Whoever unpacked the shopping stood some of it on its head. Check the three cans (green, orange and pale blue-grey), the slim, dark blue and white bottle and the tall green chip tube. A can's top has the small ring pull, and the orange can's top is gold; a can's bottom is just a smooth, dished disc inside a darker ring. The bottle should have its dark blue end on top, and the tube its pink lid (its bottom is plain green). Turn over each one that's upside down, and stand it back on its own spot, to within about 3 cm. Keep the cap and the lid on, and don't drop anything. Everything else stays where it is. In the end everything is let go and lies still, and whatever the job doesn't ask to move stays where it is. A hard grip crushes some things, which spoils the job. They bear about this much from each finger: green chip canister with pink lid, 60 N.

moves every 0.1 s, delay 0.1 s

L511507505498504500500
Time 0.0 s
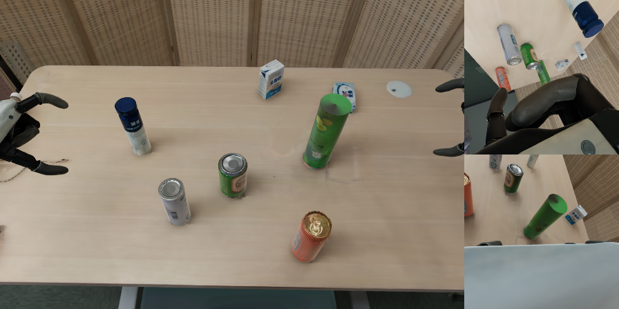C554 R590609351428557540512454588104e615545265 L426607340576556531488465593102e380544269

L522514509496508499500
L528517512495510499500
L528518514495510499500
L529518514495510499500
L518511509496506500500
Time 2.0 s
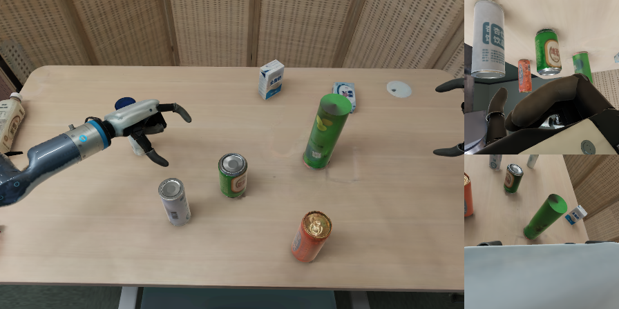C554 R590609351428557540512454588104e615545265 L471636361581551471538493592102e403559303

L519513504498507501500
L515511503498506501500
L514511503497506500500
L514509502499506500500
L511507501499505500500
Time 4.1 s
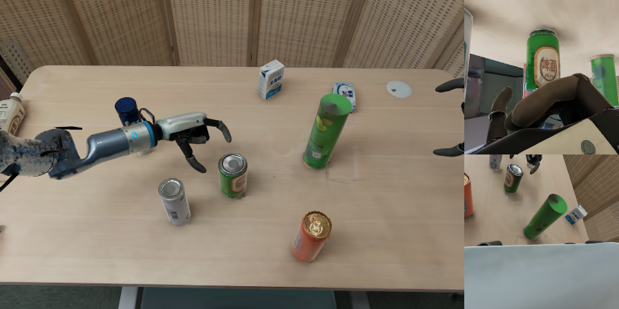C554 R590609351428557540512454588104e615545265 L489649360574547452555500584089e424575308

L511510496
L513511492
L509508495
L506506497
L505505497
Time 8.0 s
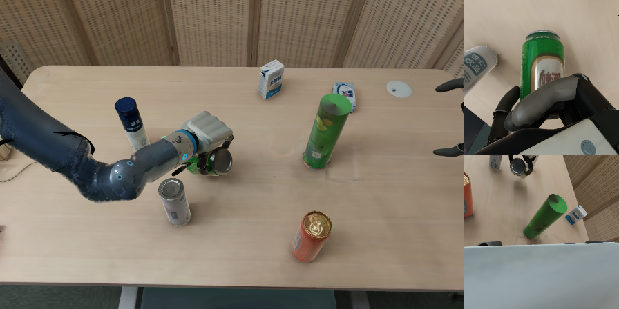C554 R590609351428557540512454588104e615545265 L486653360507600494552502585065e431557317

L495507504510499515490
L495508504510499516490
L495509505510499516490
L495510505510499515490
L495510504511499516490
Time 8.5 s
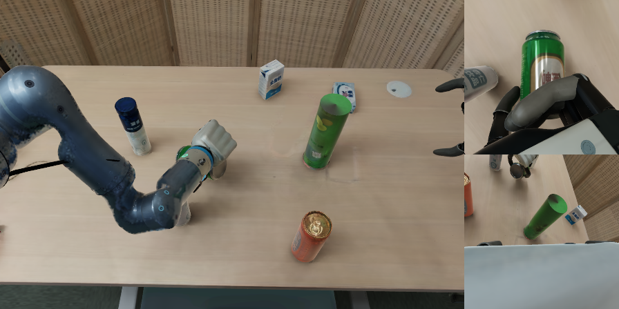C554 R590609351428557540512454588104e615545265 L483659361478597511551502586065e445565316

L496511504510500514490
L498512502507500510490
L497510503505499508490
L498507503505500506490
L499503503503500503490
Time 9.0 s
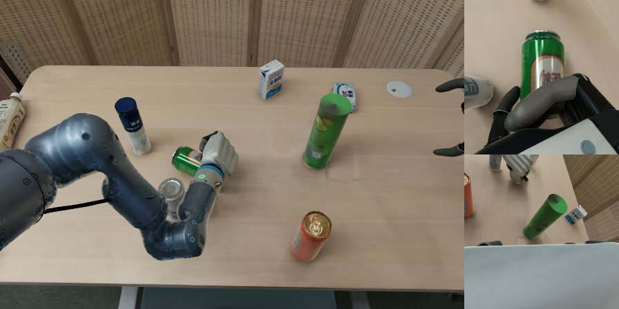C554 R590609351428557540512454588104e615545265 L481665362460589522550501587065e454575310

L500503502
L500504503
L501506501
L501505501
L500504501
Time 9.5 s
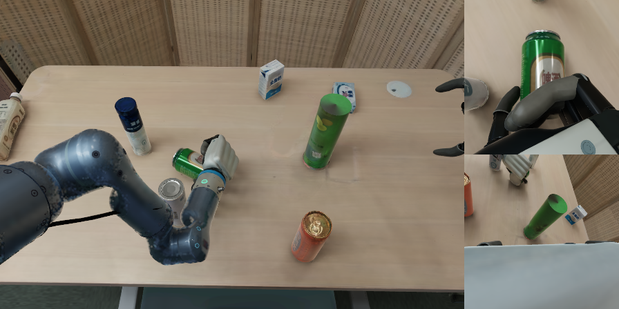C554 R590609351428557540512454588104e615545265 L481667363459588523550500587065e456578308

L500503500
L500503498
L500503498
L501503498
L501503498
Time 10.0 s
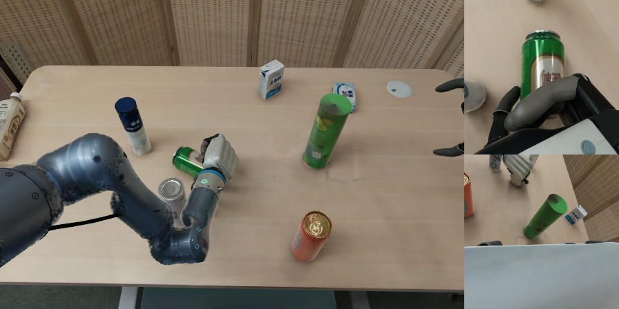C554 R590609351428557540512454588104e615545265 L481668364460588524550499587065e456579307

L500503497
L500503497
L501503497
L500501499499500500529
L500498500499500500529
L499496501498501497520
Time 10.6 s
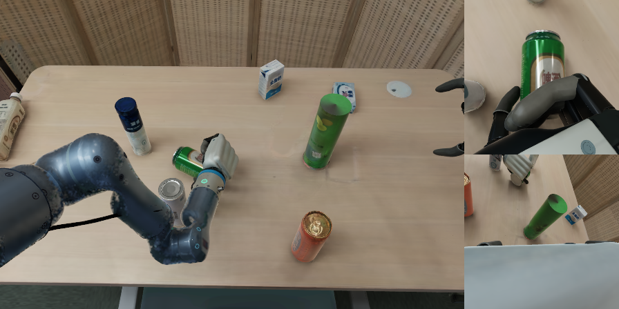C554 R590609351428557540512454588104e615545265 L481668363460589523550501587078e454578308

L497491504497500494506
L493491506495500490500
L492493506493500485500
L490494507492501485500
L490495507492501485500
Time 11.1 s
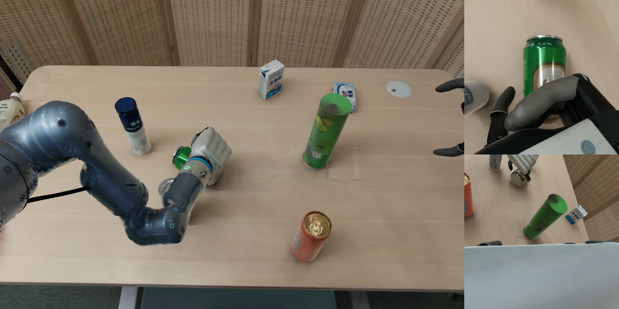C554 R590609351428557540512454588104e615545265 L479665365480597512550500587081e444570313

L490496506491501485500
L490497506491501485500
L490497506492501485500
L490498506492501485500
L489499506492501485500
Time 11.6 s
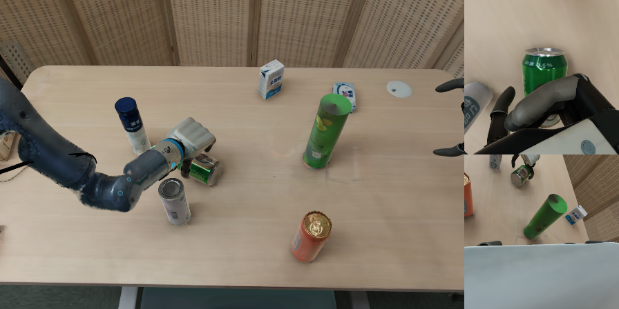C554 R590609351428557540512454588104e615545265 L474664368514599492549500587081e427565314

L489500506493501486500
L489502506493502486500
L490502506492502486500
L489504505494503489500
L492505502495503491500
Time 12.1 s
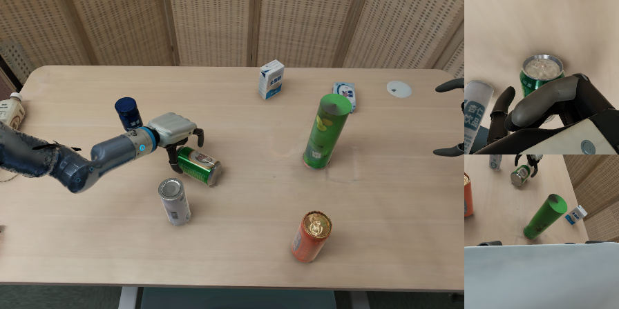C554 R590609351428557540512454588104e615545265 L470664371539590478548500588081e421567311

L494504501496503493500
L496505501498502495500
L497507500499502496500
L499507499498502496500
L500504499
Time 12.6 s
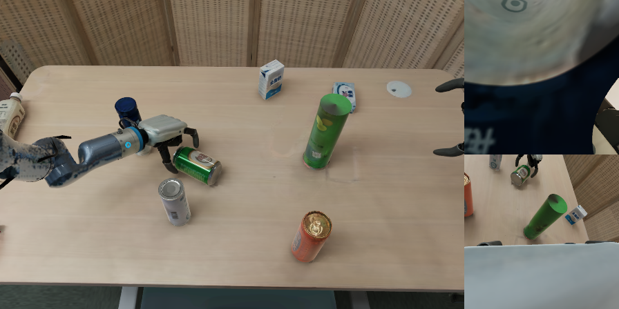C554 R590609351428557540512454588104e615545265 L468667372549582472549500587081e423575308

L500502499
hold
hold
hold
hold
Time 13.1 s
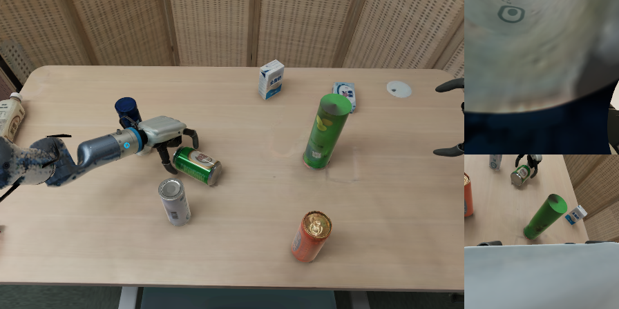C554 R590609351428557540512454588104e615545265 L468667372548583472550500586081e425578306

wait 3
L501500500500500500460
L500500500500500500460
L500500500500500500460
L500500500500500500460
L500500500500500500460
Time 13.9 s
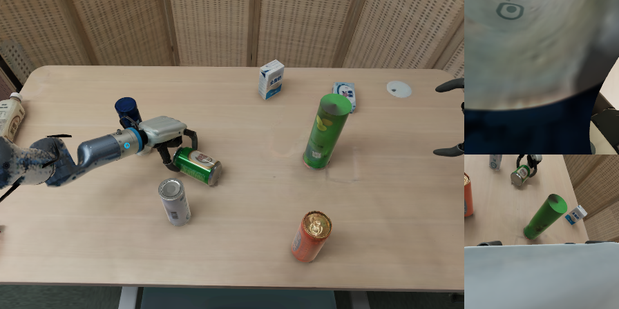C554 R590609351428557540512454588104e615545265 L468667372548583472550500586065e423575307

L501491499501500501490
L502483499502501502490
L507477500507503503490
L511476500513506506490
L515479496513506506490
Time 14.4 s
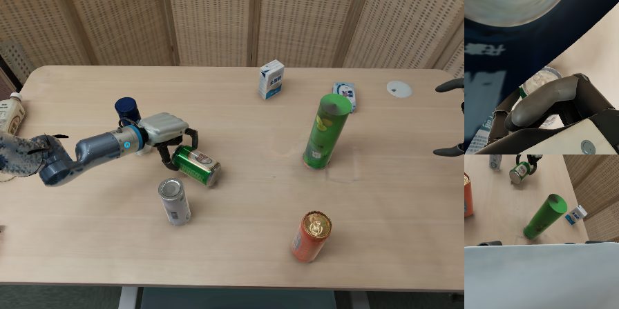C554 R590609351428557540512454588104e615545265 L470661369537591479558495581065e419568310

L515481497513506506490
L514483498514506506490
L513484497514506506490
L513485496514506506490
L513485497514506507490
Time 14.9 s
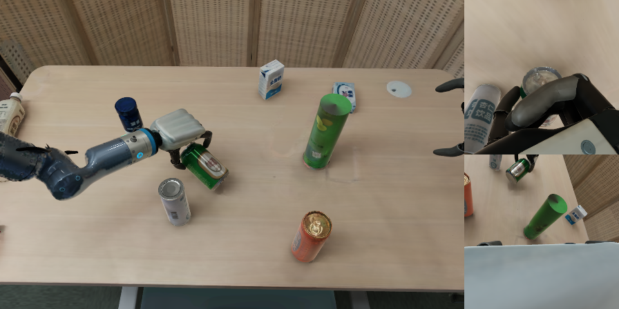C554 R590609351428557540512454588104e615545265 L476655365520598500571485569065e416563311

L513486496513506507490
L512487497513507507490
L513488497514507507490
L513488496514507507490
L514490494513507507490
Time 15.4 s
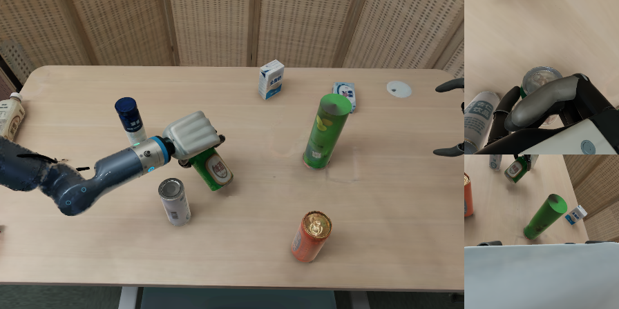C554 R590609351428557540512454588104e615545265 L481651363508597521581482556065e416563311

L514491495514507508490
L514492495514507507490
L514493494513508507490
L513494495514508508490
L514494494514508508490
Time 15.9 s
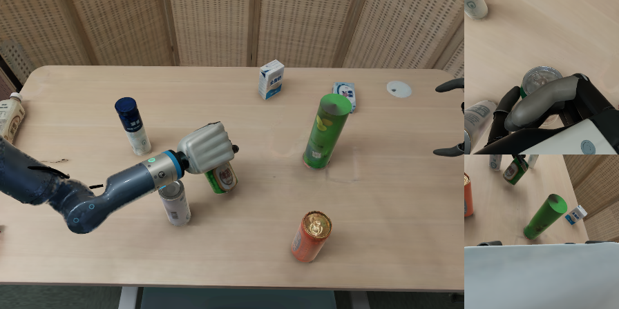C554 R590609351428557540512454588104e615545265 L487648360497589545590484539065e419567311

L514496494514508508490
L514496495515508508490
L513497495514508507490
L513498495514508507490
L513499495515508508490
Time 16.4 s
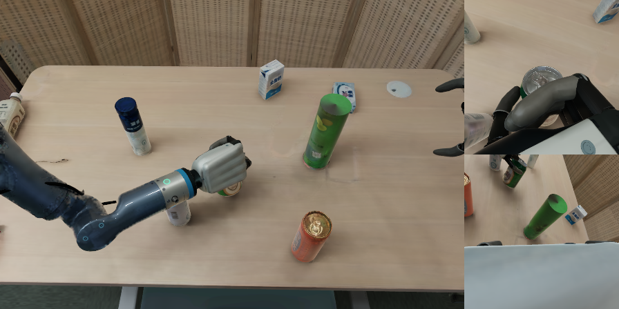C554 R590609351428557540512454588104e615545265 L493648356492572569598492520065e424572309

L513500494514508508490
L511504496512506507490
L509507498510505505490
L507507498507504503490
L505504498506503503490
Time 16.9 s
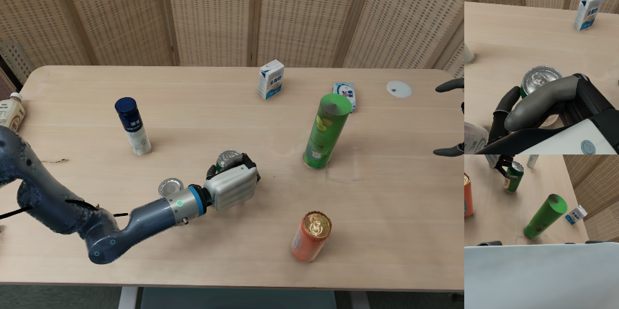C554 R590609351428557540512454588104e615545265 L497652354492559580599500510065e428578308

L502503500504501501490
L501504501
L500504502
L500506501
L500506499
